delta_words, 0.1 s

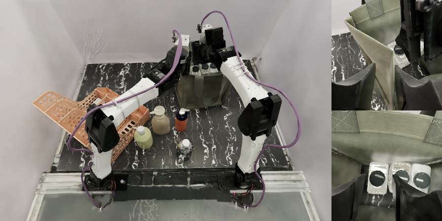R 146 602 654, -23 57 79, 96 0 27, 45. L 66 563 581, 30 30 91, 95 -8 -29, 28. Camera 846, -2 86 51, 100 2 0

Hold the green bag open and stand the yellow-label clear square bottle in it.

R right 23 up 57 near 66 cw 3 open 2 L right 1 up 31 away 1 tipaway 2 open 2
